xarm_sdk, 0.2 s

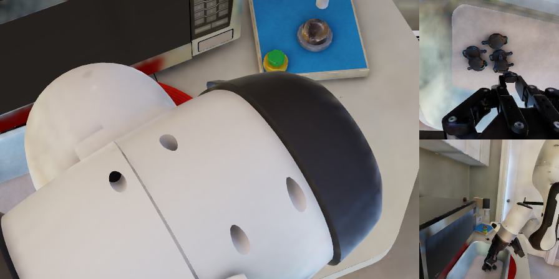R 587 149 56, 42 12 -90, -26 97 1, 22. Camera 162 90 954, 45 -14 -88, -31 -95 0
arm.set_servo_cartesian([586.6, 148.6, 56.3, 179.1, 25.9, -165.6])
arm.set_gripper_position(212)

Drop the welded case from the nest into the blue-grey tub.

arm.set_servo_cartesian([598.3, 161.3, 55.4, 180.1, 27.8, -163.6])
arm.set_gripper_position(138)
